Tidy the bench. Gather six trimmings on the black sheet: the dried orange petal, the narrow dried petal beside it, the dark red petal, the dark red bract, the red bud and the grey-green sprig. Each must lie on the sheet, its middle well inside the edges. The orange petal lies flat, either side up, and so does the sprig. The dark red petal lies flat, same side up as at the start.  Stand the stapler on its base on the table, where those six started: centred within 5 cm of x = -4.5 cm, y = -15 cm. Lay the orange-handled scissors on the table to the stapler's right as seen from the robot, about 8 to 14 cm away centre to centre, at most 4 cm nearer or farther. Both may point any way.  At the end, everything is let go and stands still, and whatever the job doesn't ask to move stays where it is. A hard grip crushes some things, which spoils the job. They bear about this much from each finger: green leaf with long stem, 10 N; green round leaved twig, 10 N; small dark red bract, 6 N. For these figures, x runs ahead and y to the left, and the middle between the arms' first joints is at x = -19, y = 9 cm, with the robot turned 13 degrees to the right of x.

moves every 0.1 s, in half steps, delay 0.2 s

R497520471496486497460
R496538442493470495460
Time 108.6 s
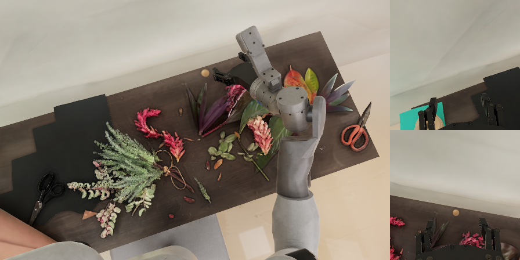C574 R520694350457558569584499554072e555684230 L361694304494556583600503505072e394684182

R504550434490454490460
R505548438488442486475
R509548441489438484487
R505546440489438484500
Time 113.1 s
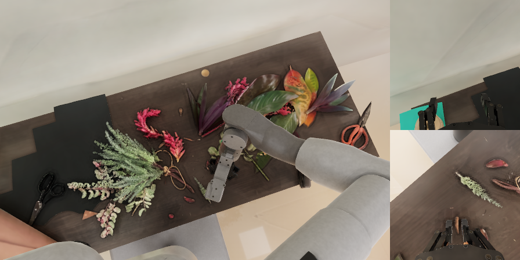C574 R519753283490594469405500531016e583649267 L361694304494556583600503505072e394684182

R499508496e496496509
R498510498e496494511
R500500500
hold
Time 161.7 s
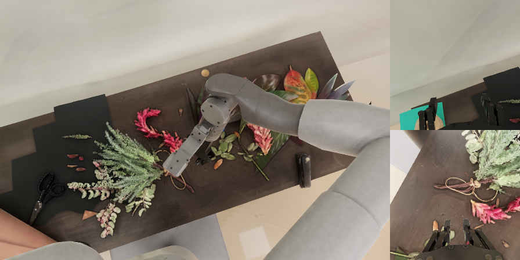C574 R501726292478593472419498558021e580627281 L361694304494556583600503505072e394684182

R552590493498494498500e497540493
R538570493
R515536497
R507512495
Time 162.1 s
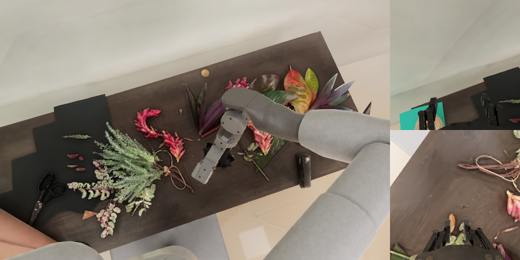C574 R515746292482594472414499551021e580632279 L361694304494556583600503505072e394684182

hold
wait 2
R501510494500496502500
R502518490498494502500
R503522492
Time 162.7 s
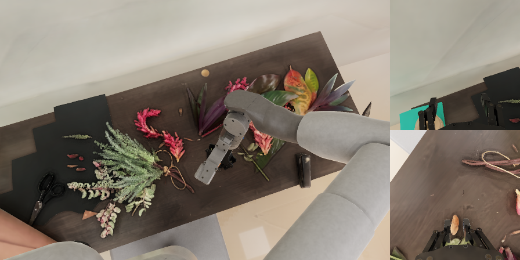C574 R516749292482594471414499551021e579634280 L361694304494556583600503505072e394684182

R500524498
R502518498
R503512496
R502506498
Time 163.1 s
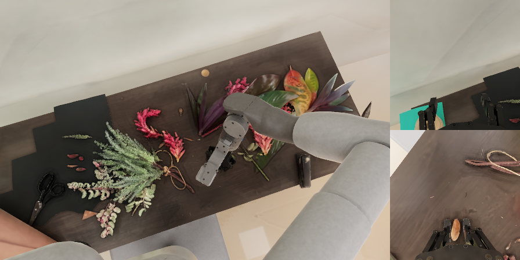C574 R516753291482594470413499549021e577636281 L361694304494556583600503505072e394684182

R501504496
R502506498500500498488
R502508498500500498488
R500506498500500500493
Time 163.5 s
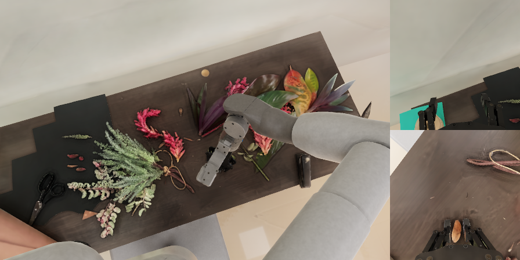C574 R516754291483594470413500549018e577636281 L361694304494556583600503505072e394684182

hold
R500496498
R498488500
R487468502
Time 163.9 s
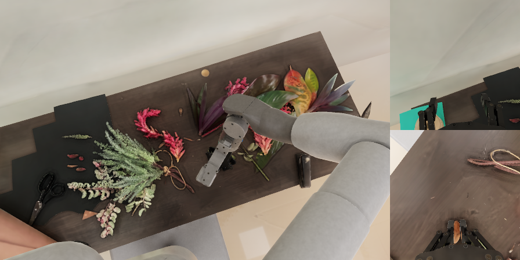C574 R516754291483594470413500549010e577636281 L361694304494556583600503505072e394684182

R476454508
R480468509
R493488505
hold
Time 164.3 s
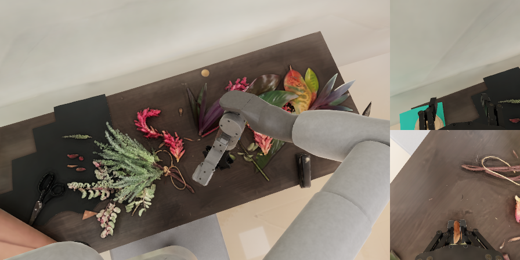C574 R514749291483594470413500549010e577635281 L361694304494556583600503505072e394684182

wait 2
R477470504
R452440506
R418418516499512504500
R398412516499522504500
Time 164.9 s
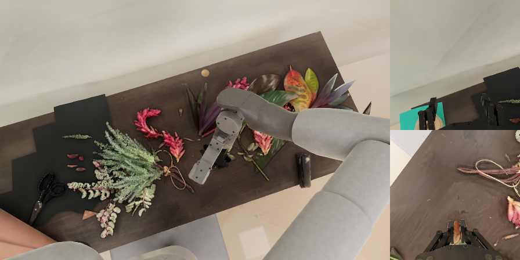C574 R511744291484594469413501550010e577634282 L361694304494556583600503505072e394684182

R385418518499526506500
R377426517497530506500
R373440520497532506500
R369450519497532508500
